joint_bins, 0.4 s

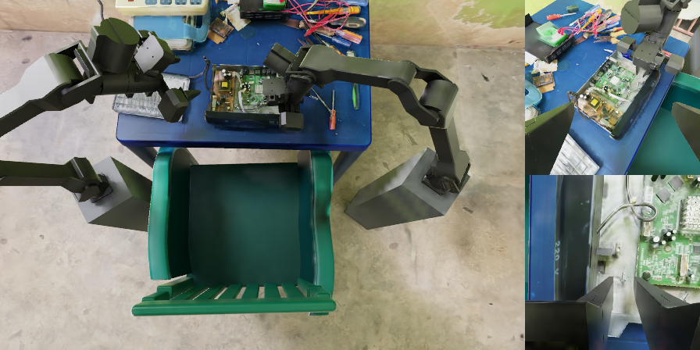R joints 10 127 99 -48 -8 -29, 219 -47 30, 0 28 -96, 100 0 0, 18. L joints 1 71 73 -44 1 1, 186 173 268, 38 -64 -67, -86 -51 -1, 86. Camera -176 10 897, 22 0 -98, -2 -100 -1

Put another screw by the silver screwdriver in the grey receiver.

127 122 133 117 128 128 52 128 128 128 128 128 128 255
